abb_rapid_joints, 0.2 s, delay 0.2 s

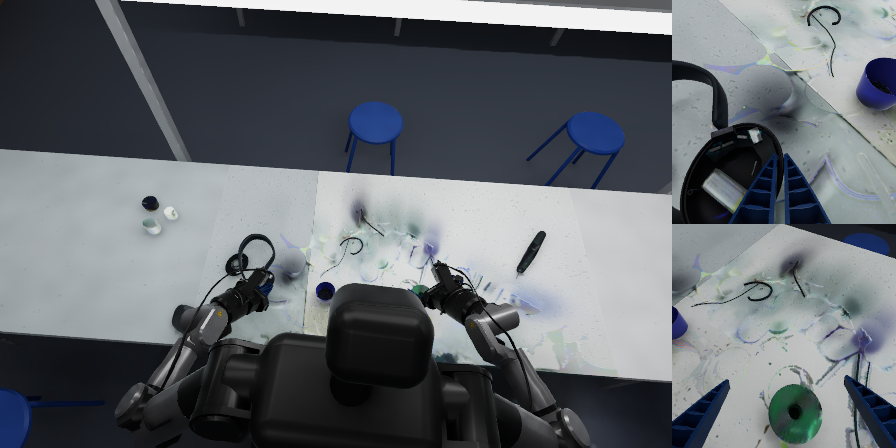R joints 6 -55 6 -121 120 -42 74, 381 -222 161, 59 45 -67, 61 -79 0, 101. L joints 15 45 -8 -106 -104 -30 -43, 348 265 70, 65 -43 -63, -56 -83 -1, 6. Camera -90 28 1309, 49 3 -87, 10 -99 2
T_ROB_R: MoveAbsJ [6.2,-55.5,6.4,-121.4,120.1,-42.4,74.4], vmax, fine, tool0;
T_ROB_R: g_MoveTo 100.5;
T_ROB_L: MoveAbsJ [14.6,45.3,-8.3,-105.6,-104.1,-30.1,-43.1], vmax, fine, tool0;
T_ROB_L: g_MoveTo 5.8;

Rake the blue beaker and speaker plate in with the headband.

T_ROB_R: g_MoveTo 101.0;
T_ROB_L: MoveAbsJ [6.3,40.0,-15.2,-95.5,-97.3,-30.2,-29.3], vmax, fine, tool0;
T_ROB_L: g_MoveTo 0.0;
